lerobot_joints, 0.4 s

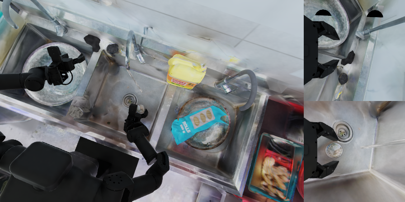R joints -16 -40 65 -96 -71 15 -50, 389 -167 -210, 55 -2 -84, 8 -99 8, 88. L joints -109 64 -128 -122 127 -10 65, 545 291 113, 63 24 -74, 36 -93 0, 85. Camera 318 -288 1087, 12 4 -99, 34 -94 0
{"right_j1.pos": -16.4, "right_j2.pos": -40.3, "right_j3.pos": 64.7, "right_j4.pos": -96.0, "right_j5.pos": -70.9, "right_j6.pos": 15.2, "right_j7.pos": -49.9, "right_grip.pos": 81, "left_j1.pos": -108.9, "left_j2.pos": 63.8, "left_j3.pos": -128.5, "left_j4.pos": -122.1, "left_j5.pos": 127.0, "left_j6.pos": -10.1, "left_j7.pos": 65.3, "left_grip.pos": 78}

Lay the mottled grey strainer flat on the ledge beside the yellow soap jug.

{"right_j1.pos": -16.1, "right_j2.pos": -39.3, "right_j3.pos": 64.8, "right_j4.pos": -94.1, "right_j5.pos": -69.9, "right_j6.pos": 14.7, "right_j7.pos": -48.8, "right_grip.pos": 82, "left_j1.pos": -108.9, "left_j2.pos": 63.8, "left_j3.pos": -128.5, "left_j4.pos": -122.1, "left_j5.pos": 127.0, "left_j6.pos": -10.1, "left_j7.pos": 65.3, "left_grip.pos": 79}
